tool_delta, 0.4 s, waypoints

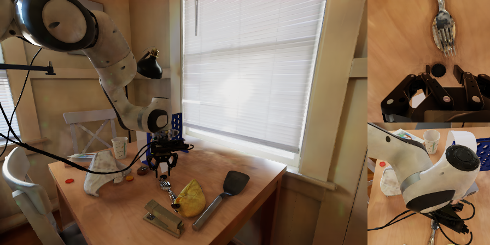R -95 414 737, -1 100 -1, -96 -1 -27, 52. Camera 434, 0 23 97, 100 0 0

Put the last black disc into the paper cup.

R496495507501500500499
